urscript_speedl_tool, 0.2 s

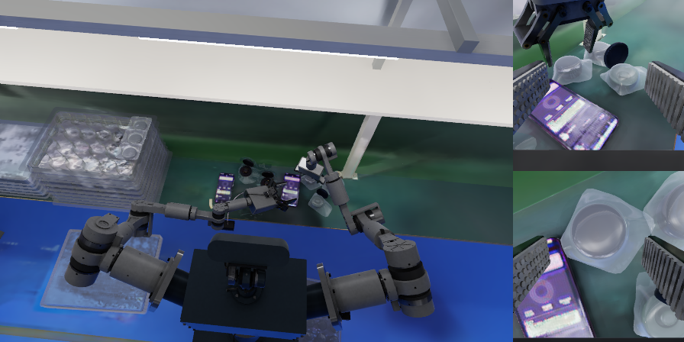R 270 1189 694, 17 94 30, 87 0 -49, 71. L 166 1129 587, 85 34 40, 42 0 -91, 74. Camera 1249, 2 85 52, 100 -2 0

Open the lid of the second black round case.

speedl(in_tool([-0.001, 0.000, 0.123, -0.01, 0.00, 0.00]), a=5) # right
rq_move(22) # right
speedl(in_tool([0.000, 0.000, 0.000, 0.00, 0.00, 0.00]), a=5) # left
rq_move(16) # left
